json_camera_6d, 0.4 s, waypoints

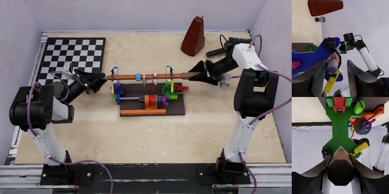R 192 -86 978, -69 37 62, 2 87 -50, 28. L -182 -82 973, 70 -65 30, -1 -42 -91, 36. Camera 957, -1 -48 -88
{"right": {"position": [0.192, -0.086, 0.978], "rotation": [0.722, 0.333, 0.606, 0.018, 0.867, -0.497], "gripper": 0.028}, "left": {"position": [-0.182, -0.082, 0.973], "rotation": [-0.717, -0.629, 0.300, -0.006, -0.424, -0.906], "gripper": 0.036}}

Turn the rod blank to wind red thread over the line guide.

{"right": {"position": [0.192, -0.086, 0.978], "rotation": [0.722, 0.333, 0.606, 0.018, 0.867, -0.497], "gripper": 0.017}, "left": {"position": [-0.186, -0.082, 0.974], "rotation": [-0.724, -0.624, 0.294, 0.003, -0.429, -0.903], "gripper": 0.004}}
